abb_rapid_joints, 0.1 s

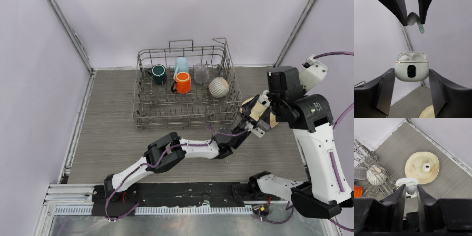R joints 21 66 99 -74 48 48, 249 -328 389, 74 -51 -44, -64 -73 -23, 20. L joints -73 142 106 74 -20 39, 264 -300 306, 53 -61 59, -53 -78 -34, 54. Camera -172 10 941, 51 2 -86, -1 -100 -3
T_ROB_R: MoveAbsJ [21.0,65.6,98.5,-74.3,48.0,48.0], vmax, fine, tool0;
T_ROB_R: g_MoveTo 20.4;
T_ROB_L: MoveAbsJ [-72.7,142.2,106.3,73.9,-19.5,39.3], vmax, fine, tool0;
T_ROB_L: g_MoveTo 53.7;

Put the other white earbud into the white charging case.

T_ROB_R: MoveAbsJ [19.4,62.8,90.9,-63.9,52.7,56.2], vmax, fine, tool0;
T_ROB_R: g_MoveTo 15.0;
T_ROB_L: MoveAbsJ [-73.4,147.5,115.5,74.9,-19.2,35.7], vmax, fine, tool0;
T_ROB_L: g_MoveTo 43.0;
